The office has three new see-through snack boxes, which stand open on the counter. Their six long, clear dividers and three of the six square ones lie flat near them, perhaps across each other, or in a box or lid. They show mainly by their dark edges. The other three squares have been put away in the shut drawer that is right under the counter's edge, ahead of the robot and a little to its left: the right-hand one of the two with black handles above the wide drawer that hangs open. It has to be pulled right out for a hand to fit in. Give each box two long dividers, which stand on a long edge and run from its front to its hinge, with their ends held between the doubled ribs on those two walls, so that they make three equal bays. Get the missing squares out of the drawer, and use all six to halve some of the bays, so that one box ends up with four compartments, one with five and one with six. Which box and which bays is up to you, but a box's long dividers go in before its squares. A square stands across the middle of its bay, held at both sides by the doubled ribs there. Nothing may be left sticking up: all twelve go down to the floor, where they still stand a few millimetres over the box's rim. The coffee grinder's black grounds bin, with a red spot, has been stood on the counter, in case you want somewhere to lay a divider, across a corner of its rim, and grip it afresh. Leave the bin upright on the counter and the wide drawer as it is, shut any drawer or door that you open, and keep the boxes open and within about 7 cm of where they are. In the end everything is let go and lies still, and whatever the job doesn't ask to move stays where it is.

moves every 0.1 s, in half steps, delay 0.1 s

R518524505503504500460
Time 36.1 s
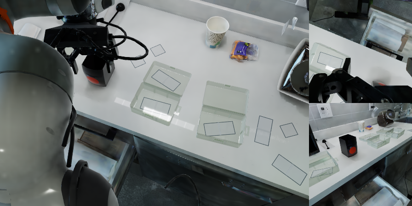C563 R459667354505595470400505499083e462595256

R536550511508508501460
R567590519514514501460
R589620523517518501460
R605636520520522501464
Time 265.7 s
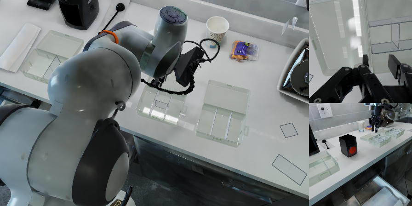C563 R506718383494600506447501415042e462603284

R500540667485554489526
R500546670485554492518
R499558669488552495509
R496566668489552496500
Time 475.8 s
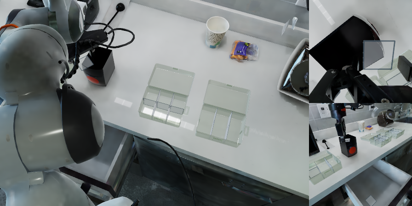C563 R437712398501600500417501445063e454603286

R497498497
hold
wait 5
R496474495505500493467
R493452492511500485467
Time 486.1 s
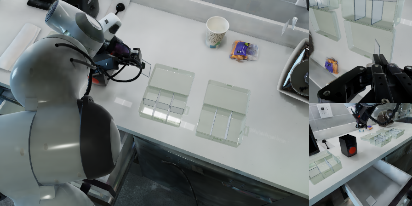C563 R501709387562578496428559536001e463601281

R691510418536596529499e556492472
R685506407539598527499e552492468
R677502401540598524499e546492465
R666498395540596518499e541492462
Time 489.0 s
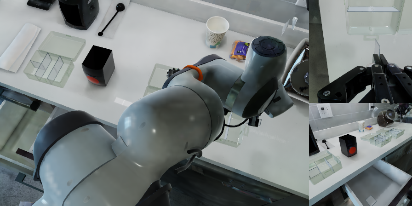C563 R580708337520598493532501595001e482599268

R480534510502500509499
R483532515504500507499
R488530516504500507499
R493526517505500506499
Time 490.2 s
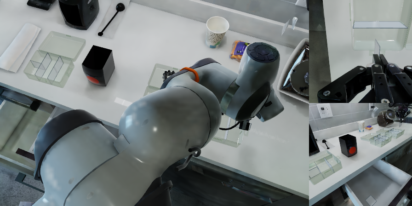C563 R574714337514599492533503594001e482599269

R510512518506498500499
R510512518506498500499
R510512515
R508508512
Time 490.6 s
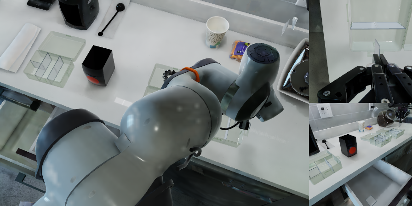C563 R575715338514599494533501594001e483599269

R507504508
R507498505
R507494502
R506494500
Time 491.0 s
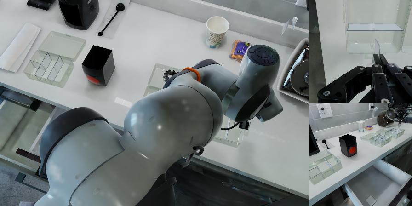C563 R575716340514599495532500595001e484600270

R503496497
hold
R499500496
R499502496
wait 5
R496502498
R494506500497500503499
R491510502
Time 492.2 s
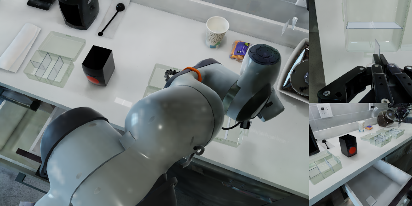C563 R576716339514599495532501595001e484600270

R490512504498500504499
R490514506
R490512506
R490510506
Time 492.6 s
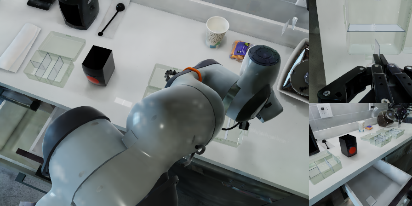C563 R575718339512599494532502595001e485600271

R490508506500500503499
R491506508
R492504507
R494502505
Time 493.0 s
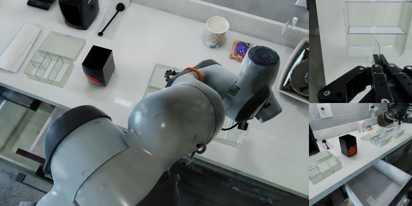C563 R574719339512599494532502595001e485600271

R494500505
R494498505
R495498504
R497498503
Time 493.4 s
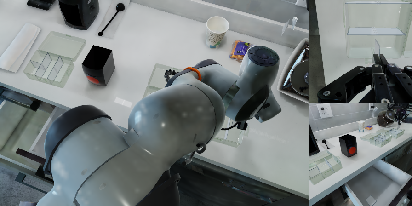C563 R574719340511599494532502595001e485601271

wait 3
R497500503
R497502503
R494502502501500502499
R494502502
R493504501
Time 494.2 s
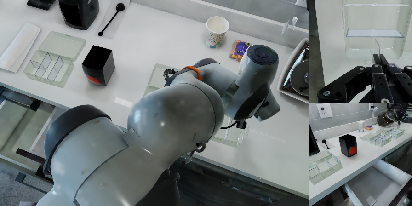C563 R573719341511599494532502595001e485601271

R493504501503500503499
R493504501
R494504500
R495506497
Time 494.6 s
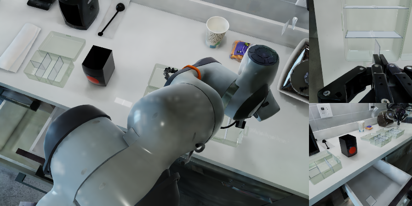C563 R572719341510599495532502595001e485601271

R493506498
R495506497
R495506497
R495504497
R495504497
R495504497
R495504497
R497504497
R499502498
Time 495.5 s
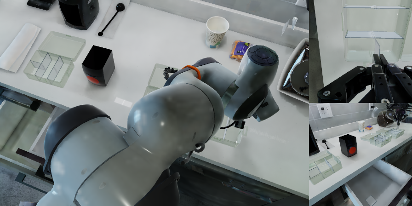C563 R572720341509599495532502595001e485601272

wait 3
R500498500
R499498498
hold
R497498497
R497498500
R497498500
R497496503
R497496503
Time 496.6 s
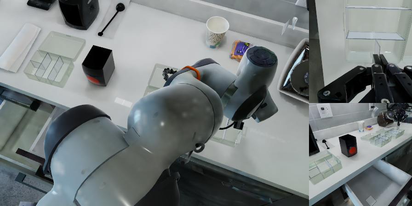C563 R571721341509599495532502595001e485600271

R497496503
R497496503
R496496501
R496496501
R494496500
R497496500
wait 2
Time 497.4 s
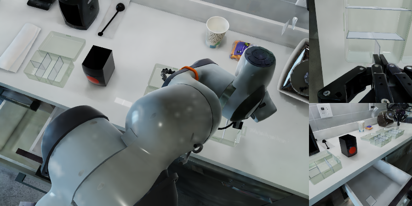C563 R570720341509599495531501595001e484600271

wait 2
R497502500500504503499
R496502501500506503499
R496504501500506503499
R496506498498506504499
R496508498498504504499
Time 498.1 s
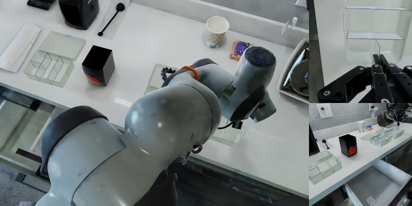C563 R570720341509600496534501594001e484600271

R497508500
R499510498
R500512500
R500516500498502504499
R503518500
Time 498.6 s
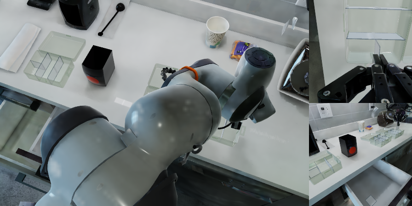C563 R569721341508600496534501594001e484600271

R503516500
R506514500
R507512502
R507512502
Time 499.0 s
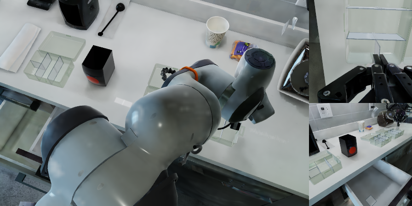C563 R569721341507600496535501594001e484600271

R507512502
R507510502
R508506503
R510502505
R510498505
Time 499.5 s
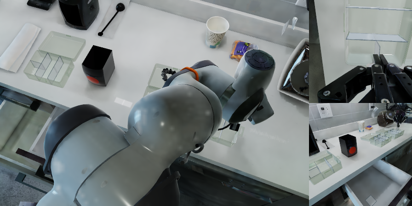C563 R569723341506600495535502594001e485601272

R507496502
R506496500
hold
hold
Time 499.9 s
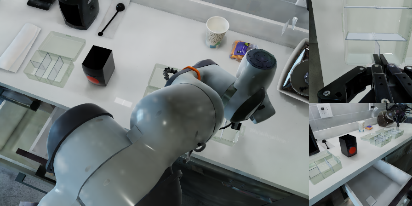C563 R570723341507600495535502594001e486601272

hold
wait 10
R498502501501500502499
R498504501
R498508504
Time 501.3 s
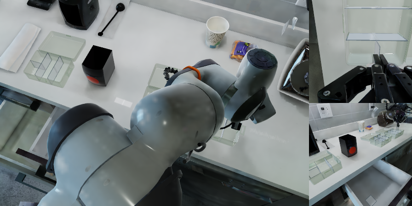C563 R570723341506600495535502593001e486601272

R498510504501500504499
R500514503
R500518503
R501522502501498504499
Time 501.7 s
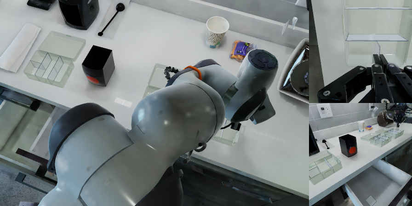C563 R570724341505600495536503593001e486601273

R501524502
R505526503502498506499
R505528503504498505499
R507528505504498505499
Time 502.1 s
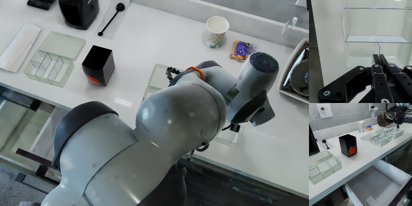C563 R569727341502600495537504593001e488602274

R510528505504498505499
R508526506505498503499
R509522508504496502499
R509518508
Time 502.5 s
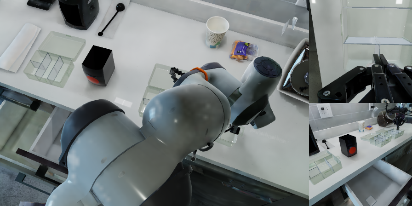C563 R569730340499600496537504593001e490603275

R509516508
R508512509
R508508509
R508508509
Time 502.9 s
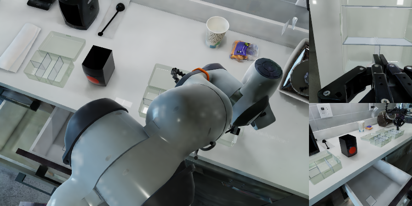C563 R569731340498600495536505593001e491604276

R508506509
R507506508
R504504505
hold
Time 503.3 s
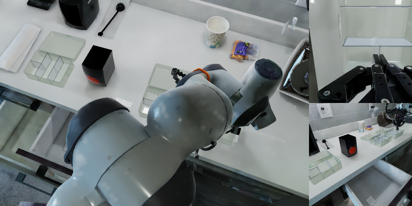C563 R570732341499600497535503593001e491604276

hold
hold
hold
R497500500501502502521
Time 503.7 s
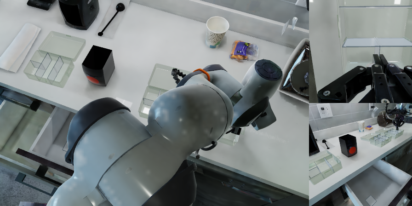C563 R571732341500600497535503594001e492604276

R497500500501502502521
R497500500500500500519
R497500497500500500510
hold
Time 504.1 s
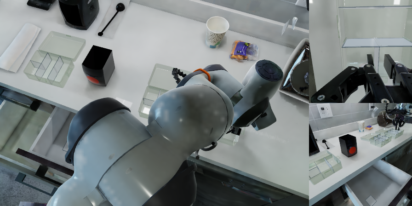C563 R571732342499600498536502593023e491604276

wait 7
R497470500
R497440500
R455430500500474500540
R408430498498450501540
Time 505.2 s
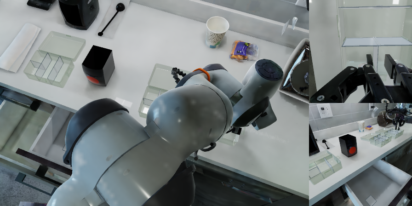C563 R570728342500600499533501594025e489603274

R356448493497426503540
R321468487497410503534
R303482481497402503526
R299486480498400501518
